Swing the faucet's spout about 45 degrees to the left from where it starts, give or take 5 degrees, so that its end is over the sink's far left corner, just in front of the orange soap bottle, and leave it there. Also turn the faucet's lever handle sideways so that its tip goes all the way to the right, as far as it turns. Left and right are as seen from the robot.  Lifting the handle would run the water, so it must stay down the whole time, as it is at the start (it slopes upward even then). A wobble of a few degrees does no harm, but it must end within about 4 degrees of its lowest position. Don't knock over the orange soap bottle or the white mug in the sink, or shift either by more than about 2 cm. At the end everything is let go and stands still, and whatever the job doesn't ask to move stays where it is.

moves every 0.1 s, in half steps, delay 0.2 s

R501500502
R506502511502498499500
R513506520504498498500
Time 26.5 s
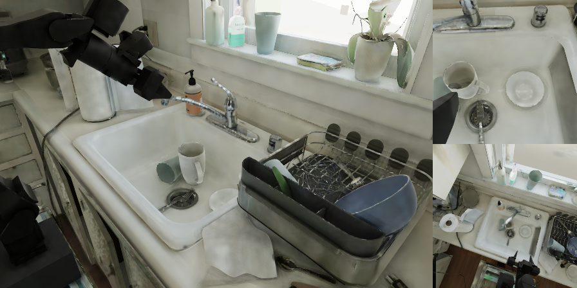C532 R466565417558565550565500424087

R521508530507496496500
R525512537508496493500
R527516545510494492500
R529518553511494491500
R533522555511492491500
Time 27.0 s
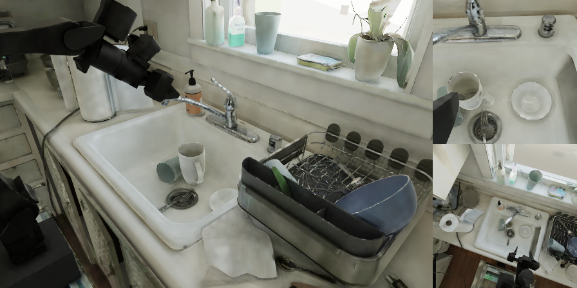C532 R470567423558561554568502426087

R530524559513490491500
R528528560513490491500
R526530559514490488500
R523530558516490487500
R517532557517490489500
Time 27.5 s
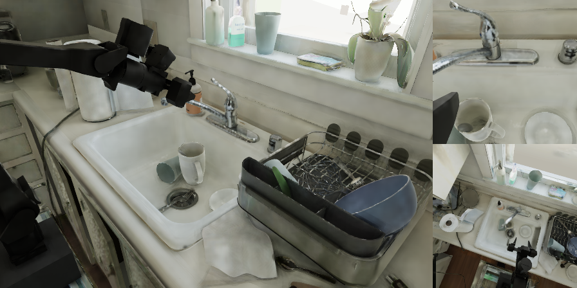C532 R477574437558550565573504432087

R512534555515488490500
R507534551514488488500
R504534545516488487500
R502532540516490487500
R494530535514490488500
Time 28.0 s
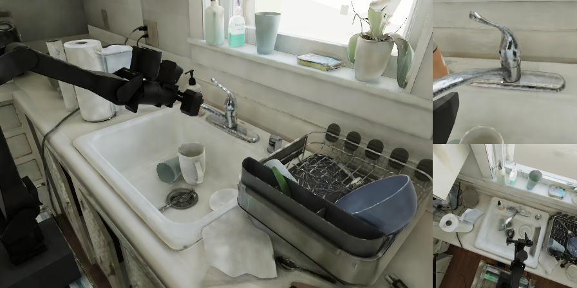C532 R481583451555535576580505440087

R491528530514490488500
R487526526515490490500
R487524521513490491500
R484520516510492490500
R484516513509492491500
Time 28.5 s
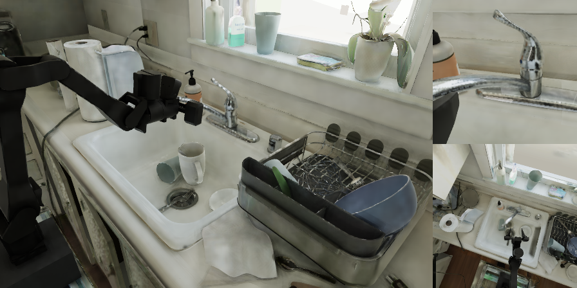C532 R479590459551520584585503448087

R487514509508494493500
R489510506506494494500
R490508503504496495500
R494502501
hold
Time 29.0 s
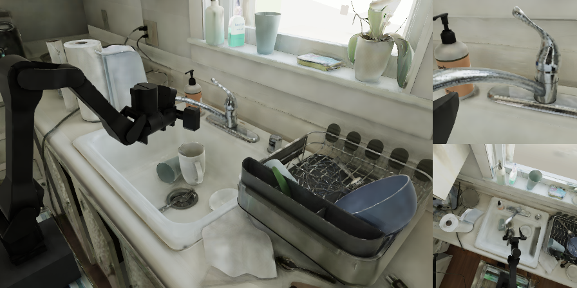C532 R475594461547511588588502453087

hold
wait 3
R500502512498500501500
R500502521495500503500
R499500528493500504500
R498502526493498504500
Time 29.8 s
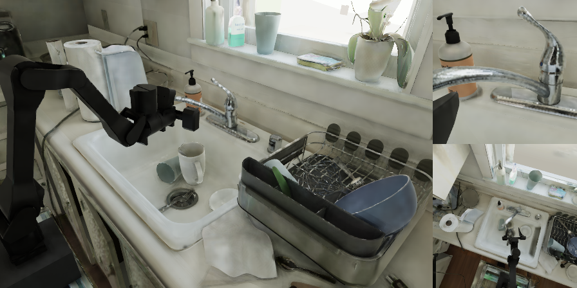C532 R475595463546511588589501454087

R496500525
R494500526
R492498527
R491496525
R493496524
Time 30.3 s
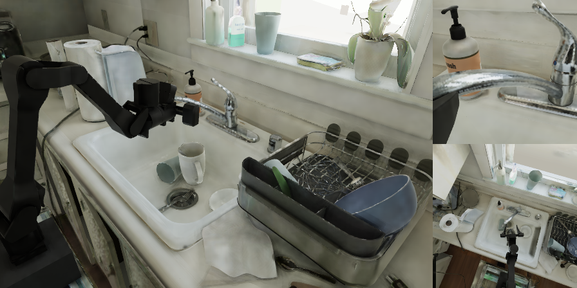C532 R474595469545515588589501455087

R494498526
R493498529
R494496526
R497496524
R496498525
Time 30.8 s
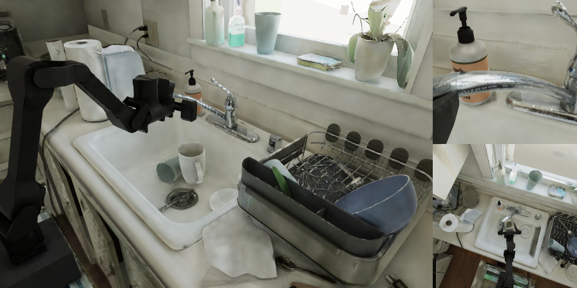C532 R472595476545515588589500455087

R498498526
R497498527
R497498527
R498496529
R499498528
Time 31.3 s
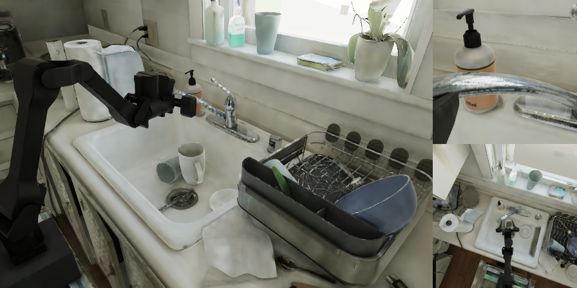C532 R471595482545515588589500455087

R499498528
R501496527
R501496527
R501496527
R503496526
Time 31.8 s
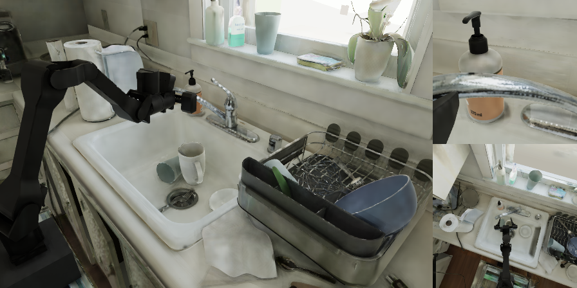C532 R471595489545516588589500455087

R505498525
R506498527
R504496528
R506498527
R506496527
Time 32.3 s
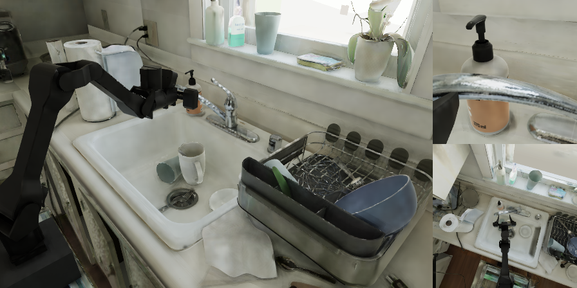C532 R472595496545516588589500455087

R506498527
R507496526
R507496526
R506498524
R508496523
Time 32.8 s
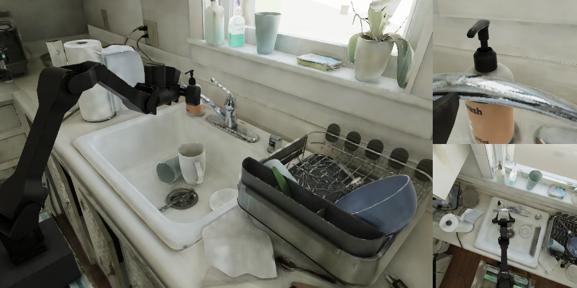C532 R473595502545516588589500455087

R506498515
R505498513
R504498516
R507498517
R503498510
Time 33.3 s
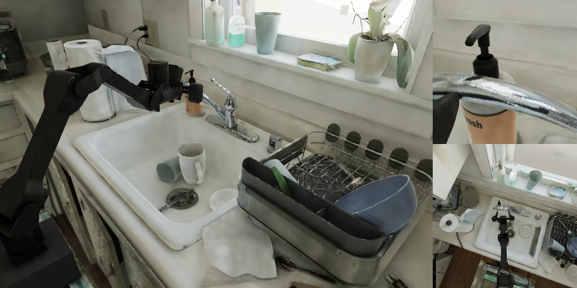C532 R475595507545516588589500455087

R503498505
R503500505
R501498502
R499500498
R496502493
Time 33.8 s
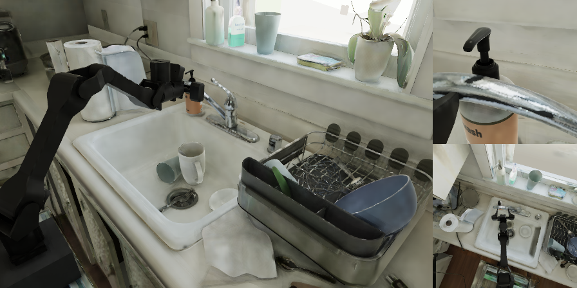C532 R476595509545516588589500455087

R495500491
R495498491
R495500491
R497500490
R498496492
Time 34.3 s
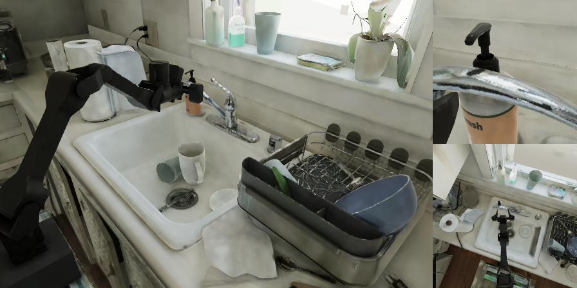C532 R475595507545516588589500455087

R498496492
R500494491
R500494491
R500494491
R500494491
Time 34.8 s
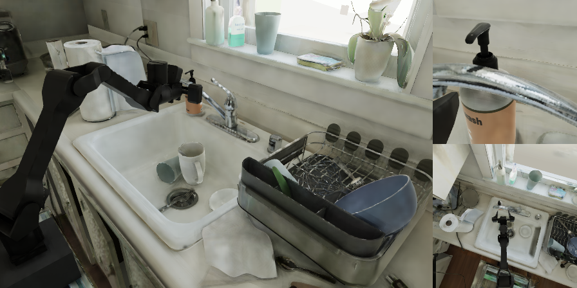C532 R474595505545516588589500454087

R498496492
R499494494
R498496496
hold
hold
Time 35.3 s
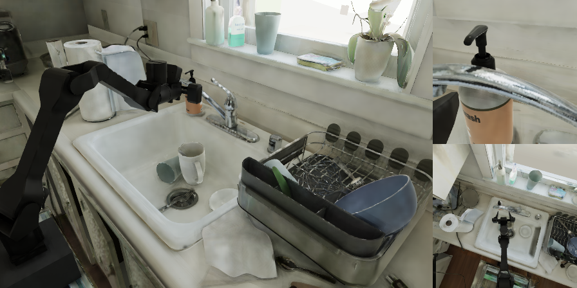C532 R474594503545516588589500454087

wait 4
R507498501502504504500
R518498499504510511500
R535498497507516526500
R551498493510524535500
R561496491516532541500
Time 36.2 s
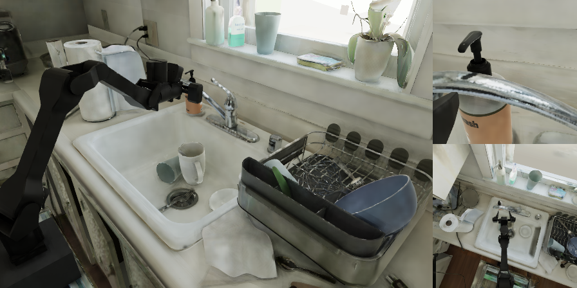C532 R476593503548517586587506451087

R567494486518536545500
R567494481521538546500
R564494476523538542500
R559496474523538538500
R550494475519532531500
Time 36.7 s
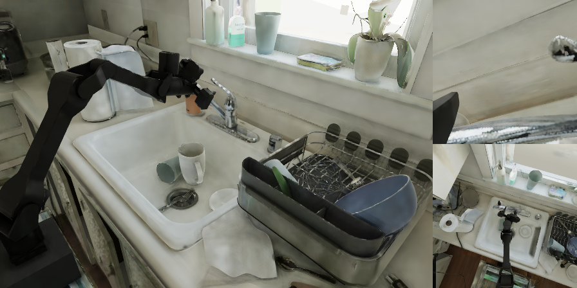C532 R492592499564526572560541432087

R537494480515526524500
R520496487510516515500
R509500495505508504500
hold
hold
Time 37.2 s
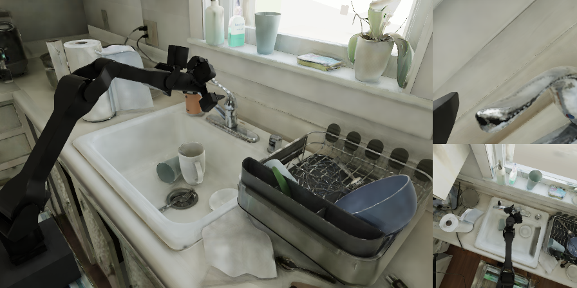C532 R501591494574531560533560427087

hold
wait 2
R507506496
R518514490
R514514483501498502500
R507514480
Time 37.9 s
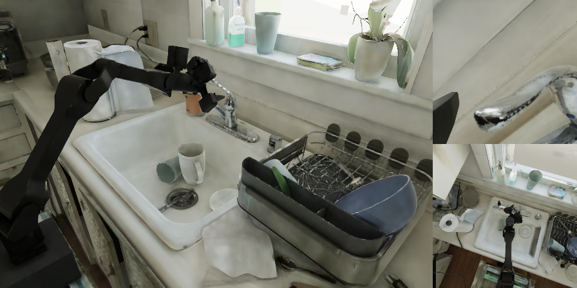C532 R502591494575530559533560427087

R503508476500494500500
R498502476500490500500
R501502472498490501500
R503500473500492500500
R506502474499494498500
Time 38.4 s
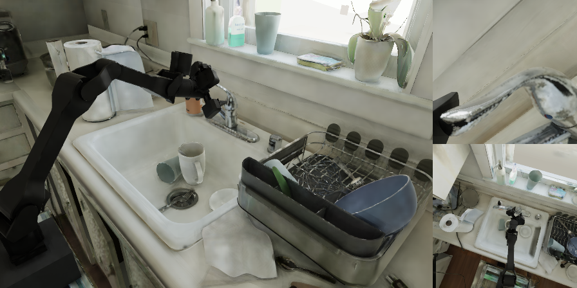C532 R503594489571531563536561429087

R508500473498492496500
R513498474495492496500
R514500476492490493500
R515498478492490490500
R521502477494492489500
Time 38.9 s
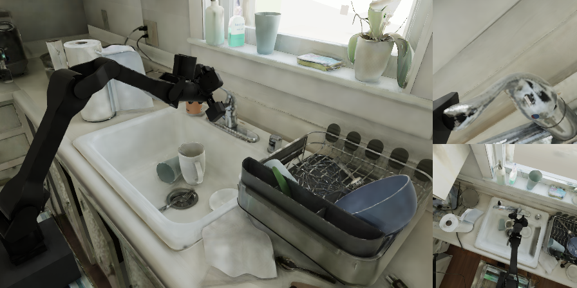C532 R505593483567531568542559431087

R521500479497492486500
R522500479497490486500
R523500480497490486500
R523502483495490487500
R524500485497492486500
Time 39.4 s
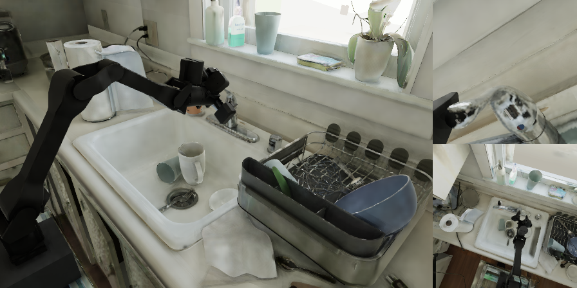C532 R509592478563526573555552434087

R525500487497492486500
R516502491498494492500
R516504491498496492500
R518502492497496490500
R521502493497494490500
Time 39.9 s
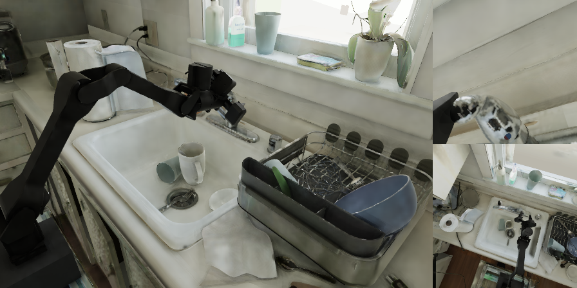C532 R514591475560521577565545438087

R519502494497494490500
R518502495498496492500
R516502496498496492500
R516502496499498494500
R514504497497498495500
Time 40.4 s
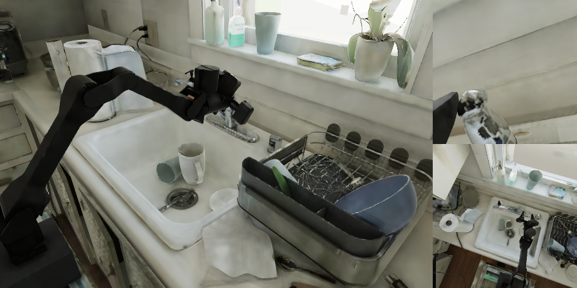C532 R517590475557517580571538441087

R512502498497498495500
R511502496497496495500
R511502496
R514504497496498497500
R513504495496500497500
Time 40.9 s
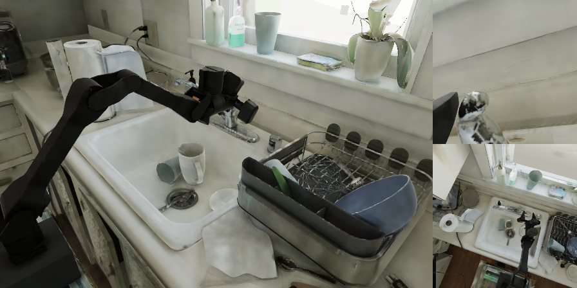C532 R519590475554515583576534444087

R514504492498500496500
R514506492
R518508490496500497500
R518508488
R518508488
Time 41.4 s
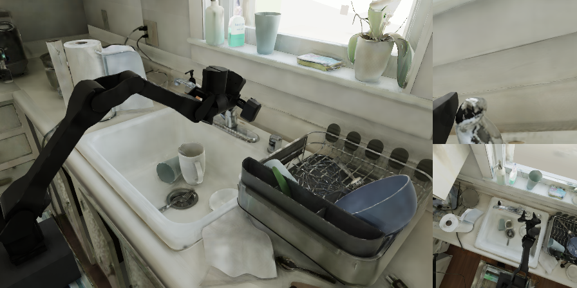C532 R520589476552514585579531447088

R520508487499504498500
R518510488
R516510487
R516508487498506501500
R516510487498506501500
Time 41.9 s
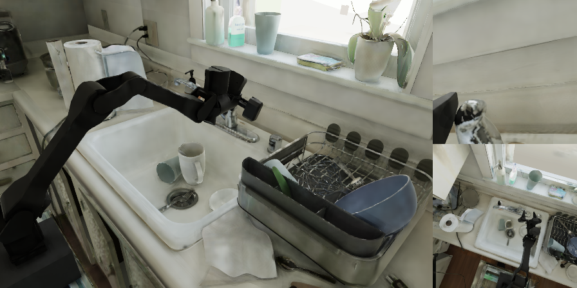C532 R521589476549513586581530449088

R517508486498506501500
R516510487498506501500
R516510487498506501500
R516510487498506501500
R516510487498506501500
R516510487498506501500
R516510487498506501500
R516510487498506501500
R516510487498506501500
R508506489498506501500
R489496492495508498500
R459482493491508496500
R430472493490508494500
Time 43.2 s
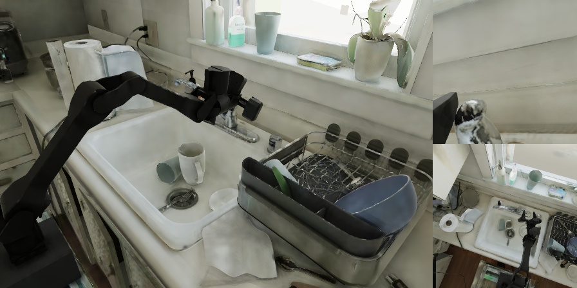C532 R520589476551514585580529448088

R399464499489504492500
R380460493488504491500
R374464478486504487500
R374476466486504487500
R380486456486504487500
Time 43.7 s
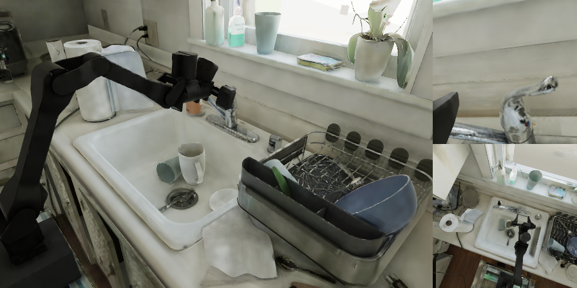C532 R500581473557519580578518440087

R393494451487504489500
R411500455488502491500
R436504462490502494500
R461502476495502496500
R484502488
